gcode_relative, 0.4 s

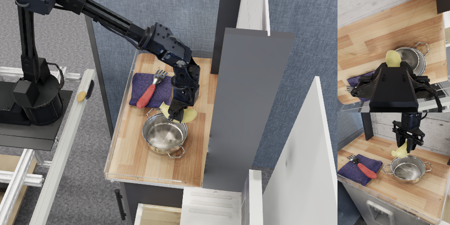R 328 -15 77, 0 1 -100, -31 -95 -1, 26. Camera 372 -522 711, -8 62 -78, 99 13 0

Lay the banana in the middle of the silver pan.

G91 G1 X-18.8 Y-11.4 Z-18.2 A0.1 B0.3 C-5.4 S0.0
